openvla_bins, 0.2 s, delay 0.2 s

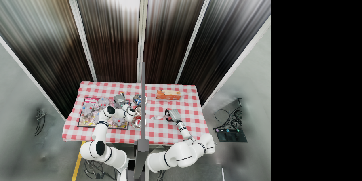R 257 223 1396, -75 26 61, -18 -96 19, 24, tips -22 99 110, -39 119 135, -35 88 77, -47 85 61, -66 89 51. L -128 118 1462, 16 49 86, -36 -78 51, 92, tips 8 77 134, 22 155 141, 29 86 94, 42 85 73, 60 88 60. Camera 1352, 2 -56 -83

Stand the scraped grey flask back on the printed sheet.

128 128 128 128 128 128 0 128 128 128 128 128 128 128 128 128 128 128 128 128 128 128 128 130 130 128 128 128 169 128 128 128 128 128 128 128 128 128 128 128 128 128 128 128
